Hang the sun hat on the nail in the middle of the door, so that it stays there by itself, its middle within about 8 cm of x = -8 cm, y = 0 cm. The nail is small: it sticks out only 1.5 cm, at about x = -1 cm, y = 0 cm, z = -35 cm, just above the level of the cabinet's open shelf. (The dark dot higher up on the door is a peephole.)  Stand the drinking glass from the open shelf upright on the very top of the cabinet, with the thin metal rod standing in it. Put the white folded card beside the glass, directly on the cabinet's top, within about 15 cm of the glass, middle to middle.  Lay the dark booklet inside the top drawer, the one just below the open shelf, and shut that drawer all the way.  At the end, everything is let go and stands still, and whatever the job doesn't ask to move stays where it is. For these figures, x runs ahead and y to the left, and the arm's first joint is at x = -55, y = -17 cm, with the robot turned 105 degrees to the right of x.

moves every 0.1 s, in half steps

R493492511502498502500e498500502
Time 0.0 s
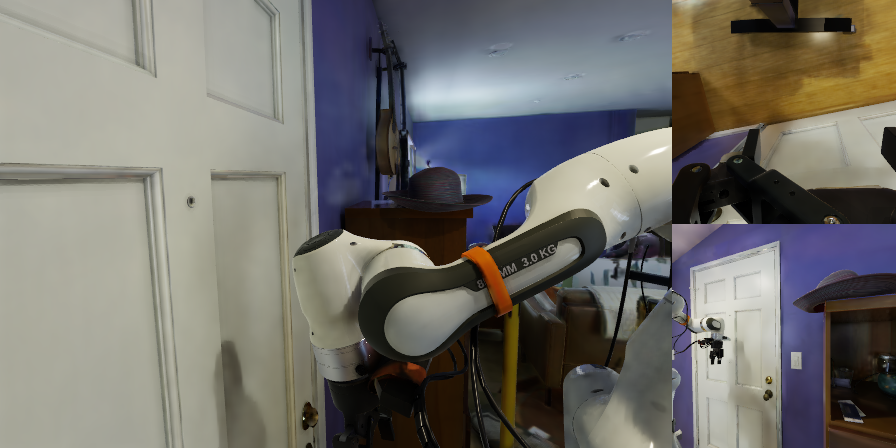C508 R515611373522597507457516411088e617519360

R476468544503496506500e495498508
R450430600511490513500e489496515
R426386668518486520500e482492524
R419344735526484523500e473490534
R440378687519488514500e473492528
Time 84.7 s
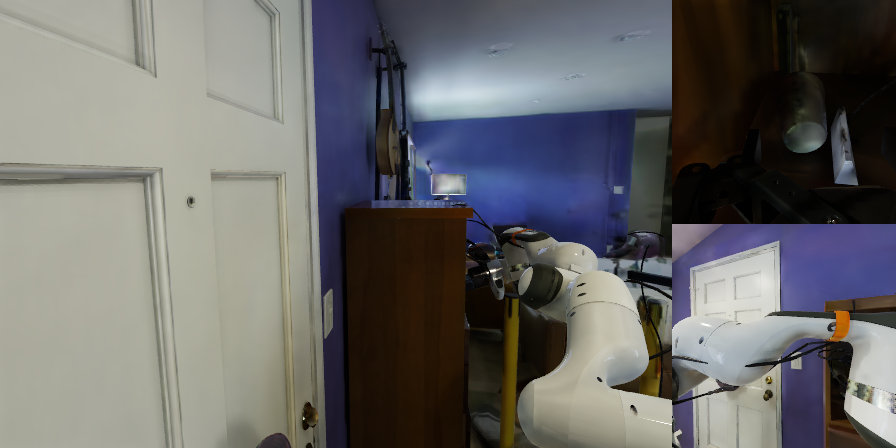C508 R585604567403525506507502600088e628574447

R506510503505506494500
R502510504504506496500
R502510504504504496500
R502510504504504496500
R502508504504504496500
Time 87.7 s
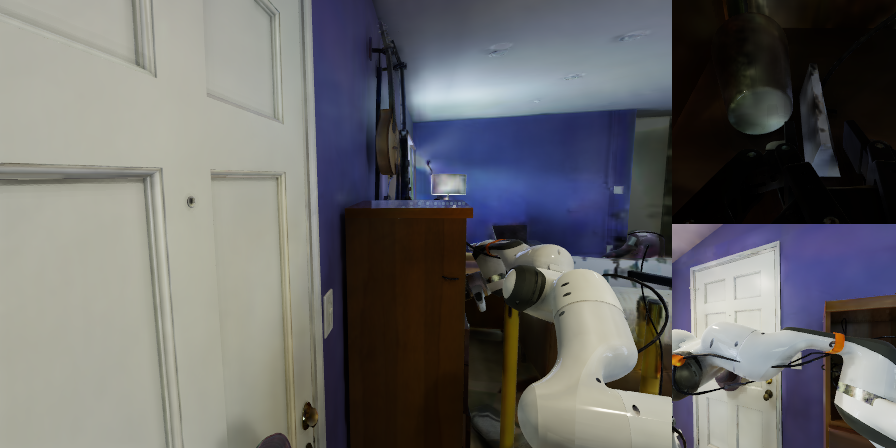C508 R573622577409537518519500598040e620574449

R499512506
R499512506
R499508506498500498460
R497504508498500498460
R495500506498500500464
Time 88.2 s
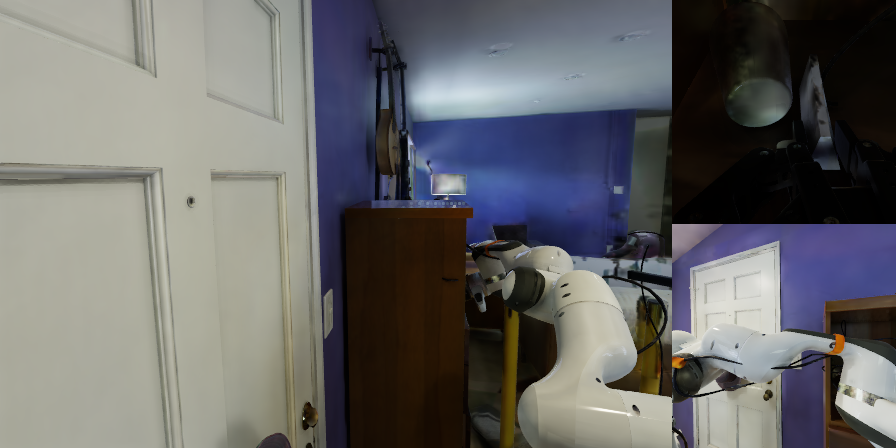C508 R574624578410539517519500598024e620575449

R495498506500500500473
R498498502500500502478
R500498500500500502479
R517488496500500500479
R531476491
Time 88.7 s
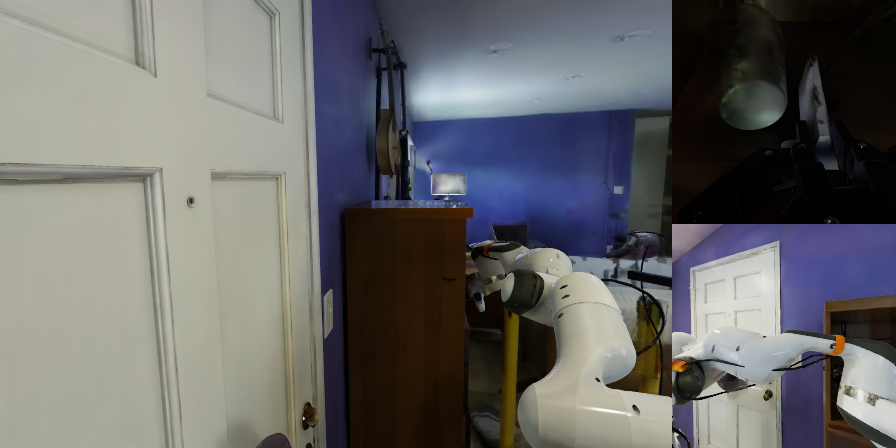C508 R574623579410539518519500598022e620576450

R544466486
R552460479
R539466476
R523476474
R508484477
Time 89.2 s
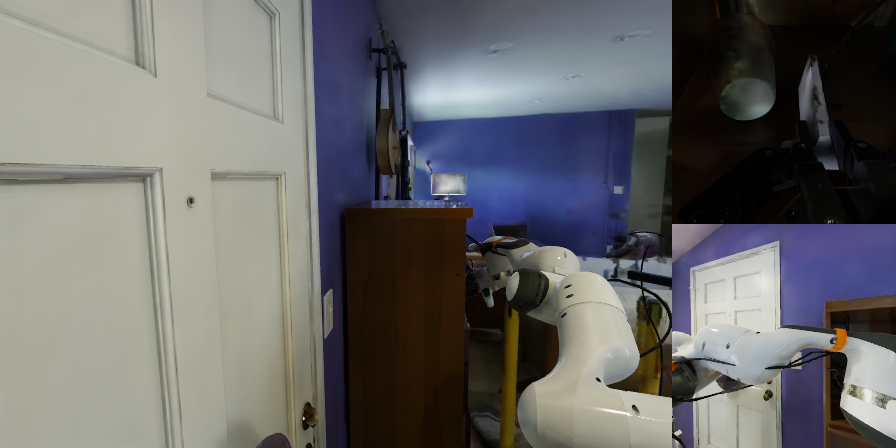C508 R581619579410539520521499598022e622576449

R498490478496494500490
R498490478
R498490480
R500492482
R503494486
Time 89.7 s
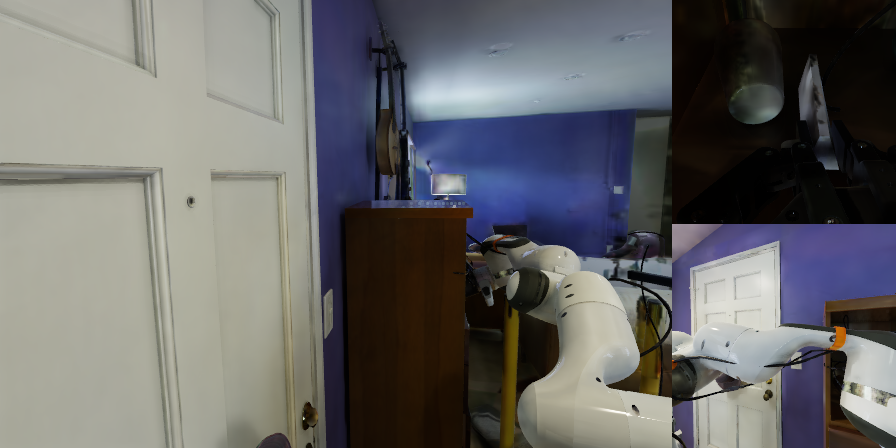C508 R580618578409539517519500598022e622575449

R505498490
R505502492
R503506494
R500506496
R498504498
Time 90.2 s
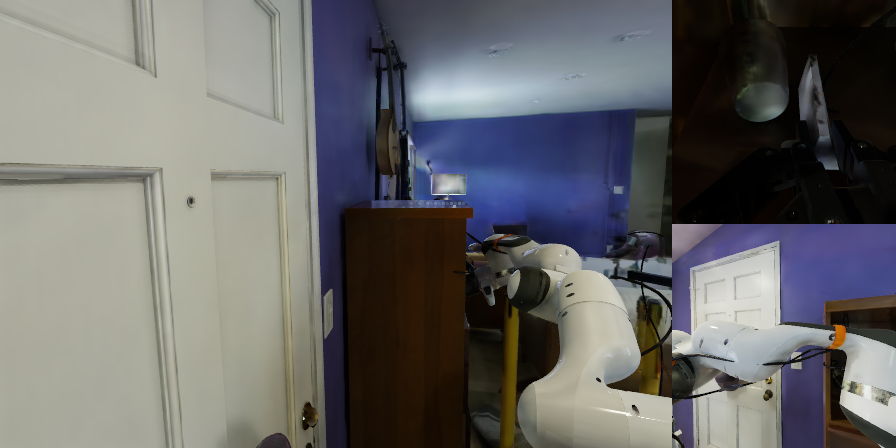C508 R581618576409539517518501598022e622574449

hold
hold
hold
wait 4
R516500500
R528498497
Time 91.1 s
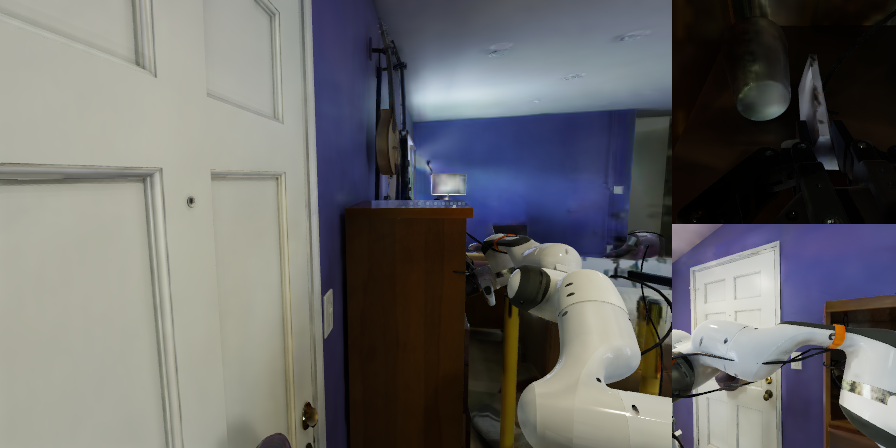C508 R581618576410539516518501598022e622574448

R537498494
R529496493
R523496492
R517496492
R515496491
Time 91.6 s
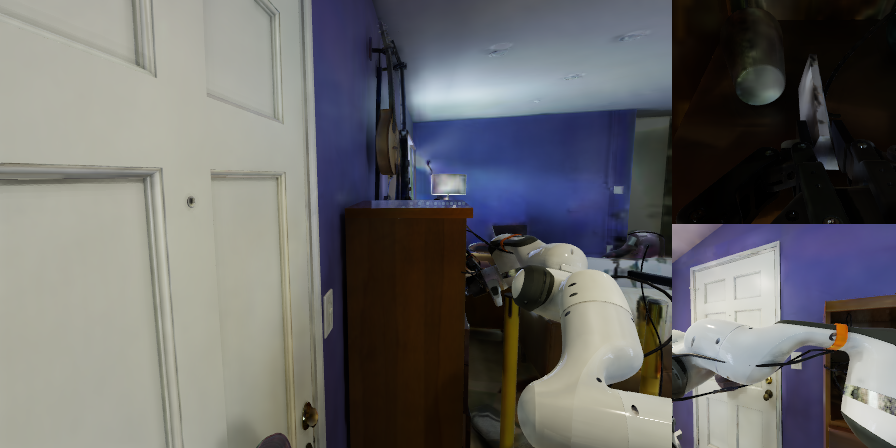C508 R587618576410539518520501598022e625574448

R517496492
R519494492
R519494492
R515494493
R509496495
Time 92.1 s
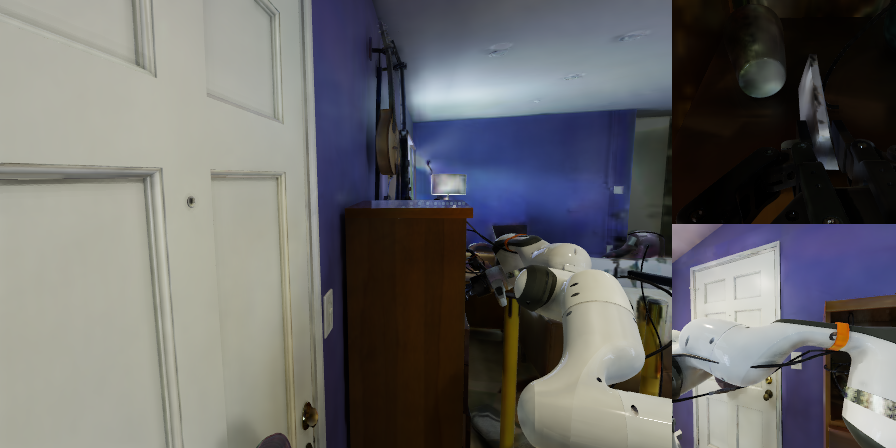C508 R590618575410539518520501598022e626574447

R504496496
R500496496
R500496498
R500496498
hold
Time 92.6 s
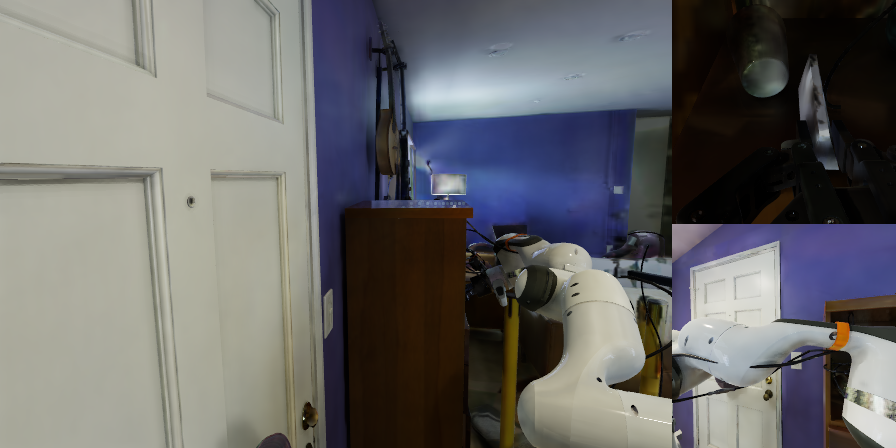C508 R590618574410539517519501598022e626574447

hold
hold
hold
R500504502
R500506502
R500506502
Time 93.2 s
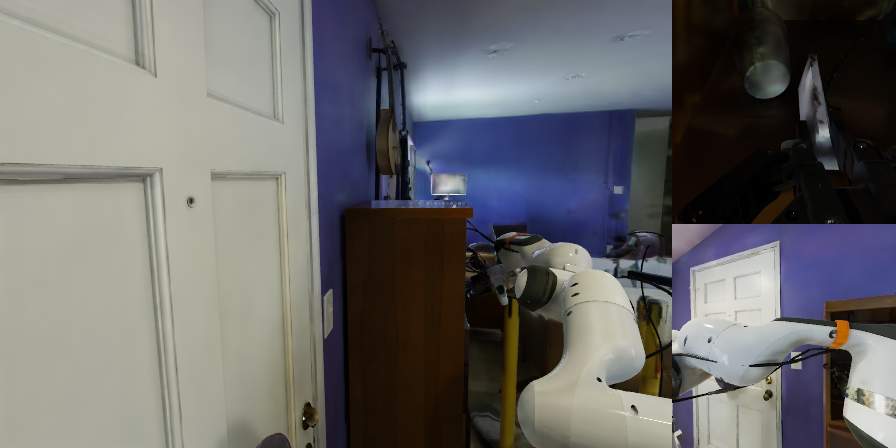C508 R591617574410539517518501598022e626574447

R500506502
R500504504
hold
hold
R496498502
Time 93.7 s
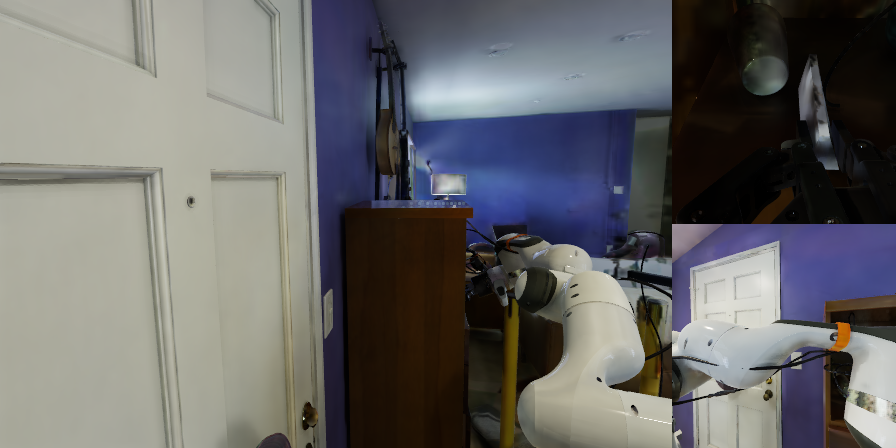C508 R591618574409539517518501598022e626575447

R496498500
hold
hold
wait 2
R501498494500496500490
R499498486500492500490
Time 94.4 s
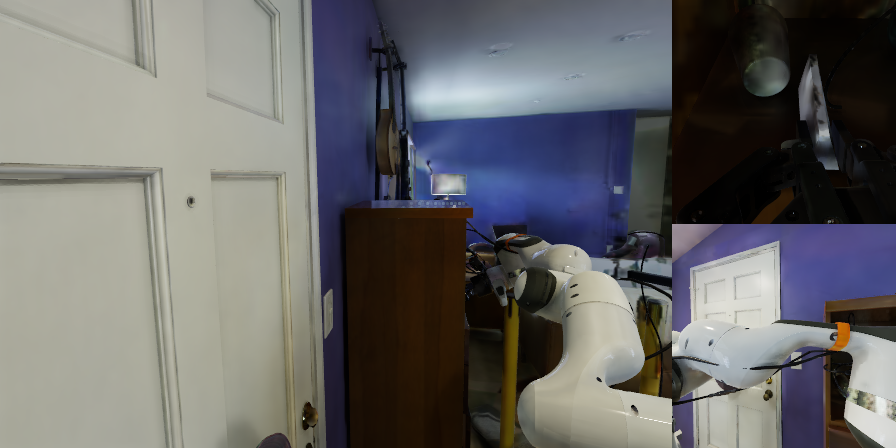C508 R590618574409539516517501598022e626575448

R500498484500490502490
R500500484500488502490
R500502484502488502490
R499504486502488502490
R499502494502492502490
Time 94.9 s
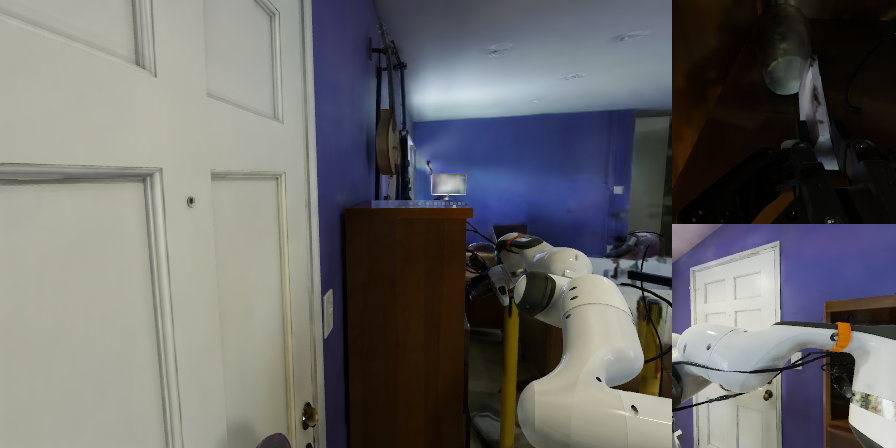C508 R590617570408539509510501599022e626578448

hold
hold
hold
hold
hold
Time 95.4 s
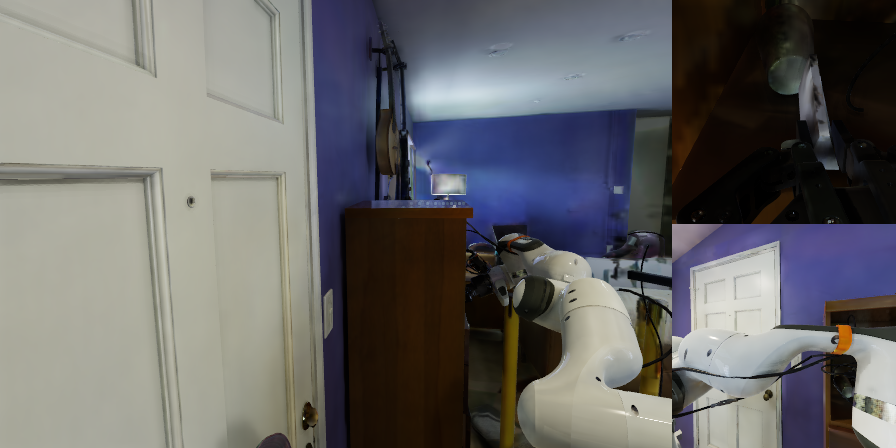C508 R590617570408539508508500600022e626580449

hold
hold
hold
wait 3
R526506499498508496490
R552514499499514492490
